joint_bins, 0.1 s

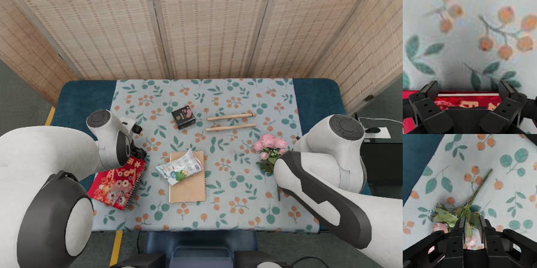R joints 7 -14 -21 -158 -9 144 96, 379 -331 153, 0 0 -100, -55 84 0, 19. L joints -10 23 11 -137 -13 160 -12, 492 274 15, 0 0 -100, -36 -93 0, 85. Camera 194 -26 878, 41 0 -91, -3 -100 -1

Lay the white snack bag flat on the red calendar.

139 133 130 131 135 130 109 0 126 114 129 122 136 122 126 242
